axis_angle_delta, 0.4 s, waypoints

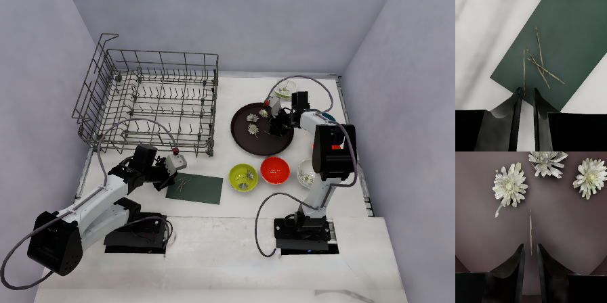R 405 -209 44, 37 55 -75, 83 -55 0, 16. L 159 182 40, 32 -57 -76, -86 -50 1, 13. Camera -199 -21 976, 47 0 -88, 4 -100 2

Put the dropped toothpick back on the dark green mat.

right position: 0.6 0.8 -1.9; rotation: -0.78 0.56 0.28 0.3; gripper: 1.6
left position: 0.0 0.0 0.0; gripper: 1.3
